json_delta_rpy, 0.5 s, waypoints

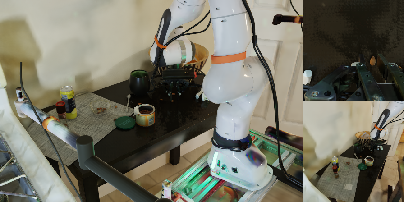R 431 -214 31, -1 -2 -100, 72 69 -3, 27. Camera -450 852 845, 59 -61 -52, -72 -69 0

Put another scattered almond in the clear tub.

{"arm": {"position": {"x": 11.8, "y": -3.1, "z": -17.0}, "rotation": {"roll": 1.0, "pitch": -0.7, "yaw": 0.3}}}
